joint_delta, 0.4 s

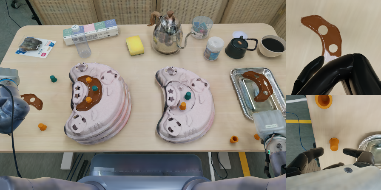R joints 45 -102 -43 -104 -15 115 -29, 240 -402 55, 0 -26 -97, 100 0 0, 36, tips 2 96 117, -10 125 142, -19 80 94, -33 81 77, -49 81 65. L joints -38 -81 -6 -81 7 70 64, 395 520 83, 0 15 -99, 93 35 6, 30, tips 14 94 114, 36 120 138, 34 77 90, 45 78 69, 61 79 61. Camera 4 4 700, 52 1 -86, 1 -100 -1

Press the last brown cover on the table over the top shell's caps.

R496504504500496499500507t500500499i500499500 L507453506556515486489505t500500499r500500500
